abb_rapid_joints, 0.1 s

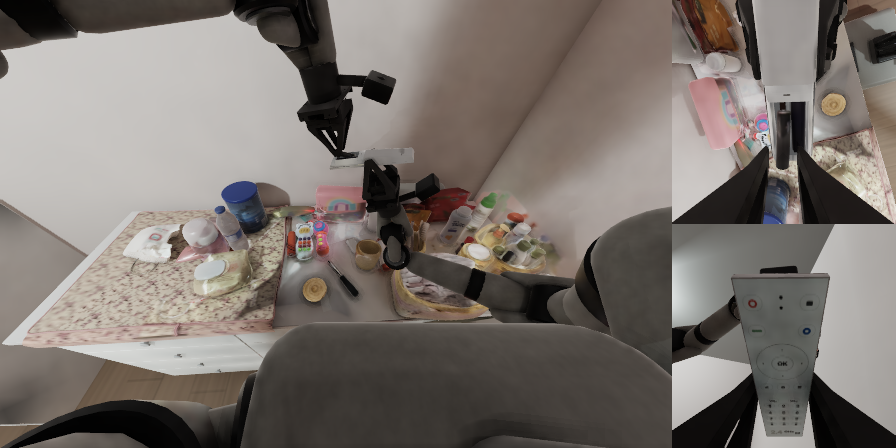R joints -19 35 -57 -108 74 -67 -55, 420 -9 416, 6 43 90, 97 -25 6, 37. L joints -94 56 -62 -116 24 34 -78, 442 55 430, 5 -25 -97, -95 30 -13, 21. Torso joints 704. Base. Camera 65 60 604, 70 0 -72, 0 -100 1
T_ROB_R: MoveAbsJ [-18.9,35.4,-57.1,-108.4,73.6,-67.4,-55.2], vmax, fine, tool0;
T_ROB_R: g_MoveTo 36.7;
T_ROB_L: MoveAbsJ [-94.1,55.5,-62.1,-115.9,24.3,33.8,-78.3], vmax, fine, tool0;
T_ROB_L: g_MoveTo 21.0;
Set_torso [704.2];
Set_base [0.0,0.0,0.0];

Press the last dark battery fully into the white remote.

T_ROB_R: MoveAbsJ [-19.1,35.4,-57.4,-108.6,73.2,-67.5,-54.6], vmax, fine, tool0;
T_ROB_R: g_MoveTo 0.0;
T_ROB_L: MoveAbsJ [-93.9,55.5,-62.1,-115.9,24.3,33.8,-78.3], vmax, fine, tool0;
T_ROB_L: g_MoveTo 6.4;
